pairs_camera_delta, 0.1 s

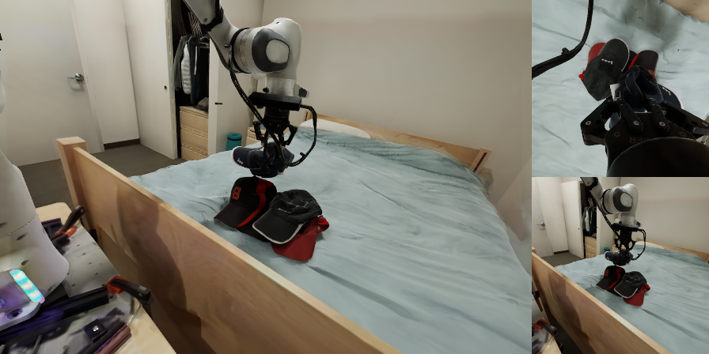R 21 -80 685, -10 91 40, -96 -20 20, 43. Camera 482, 14 -90 -42

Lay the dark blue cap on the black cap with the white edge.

position x=+48 y=+17 z=-5 rotation rx=+2.0 ry=-8.6 rz=-4.0 grip=-40
